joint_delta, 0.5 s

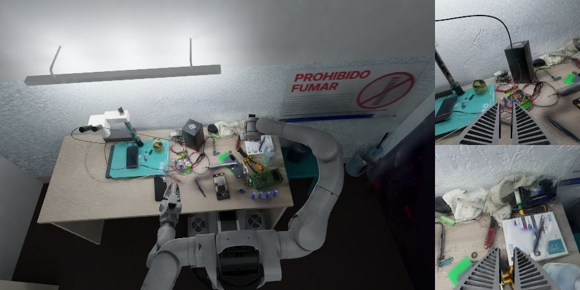R joints 36 -32 -132 -97 167 -15 -52, 636 -144 176, 42 -6 -90, -14 -99 -1, 20. L joints 159 22 -19 -166 -13 27 10, 370 271 184, 93 -2 -37, -13 -95 -28, 18. Camera -146 49 1367, 53 -1 -85, -6 -100 -2

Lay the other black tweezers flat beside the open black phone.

R477500490527500516501501 L500500500500500500500501
